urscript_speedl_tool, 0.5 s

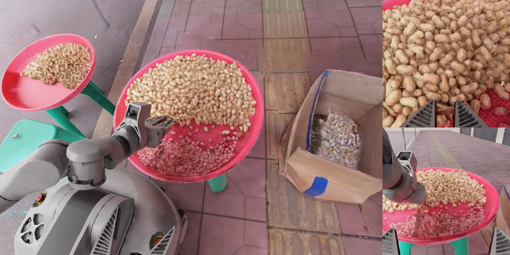R -164 439 15, 27 38 88, 96 -1 -29, 119. L -167 582 341, 28 70 66, 92 0 -39, 23. Camera 1054, -13 88 46, 99 14 0

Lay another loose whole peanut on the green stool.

speedl(in_tool([0.000, 0.000, 0.000, 0.00, 0.00, 0.00]), a=5) # right
rq_move(2) # right
speedl(in_tool([0.037, -0.024, -0.052, -0.10, 0.01, 0.09]), a=5) # left
rq_move(212) # left
